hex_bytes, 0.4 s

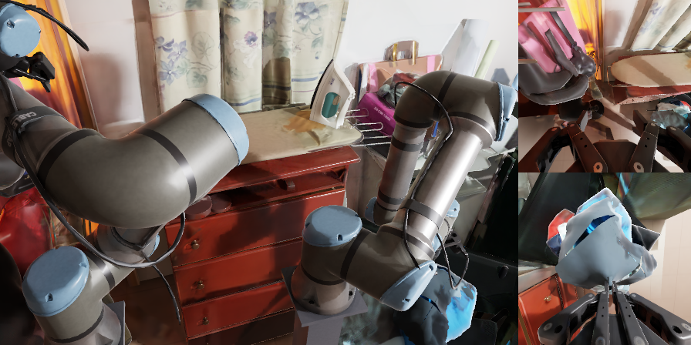R 526 1095 877, -1 100 0, 20 0 -98, 9. L -515 409 833, -8 89 46, 97 -3 23, 87. Camera 817, 0 61 80, 100 0 0

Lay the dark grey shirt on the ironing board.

7EB7F12C87FB80C7D5FF5800800800800800800000
